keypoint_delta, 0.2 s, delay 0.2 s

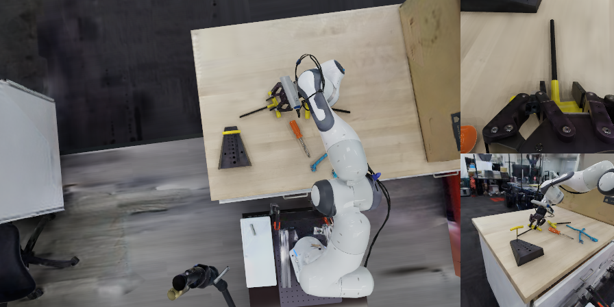R 188 1254 317, -66 71 -24, -35 0 94, 45. Camera 1271, 0 100 7, 100 0 0

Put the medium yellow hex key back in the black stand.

R500503495499500504502500496
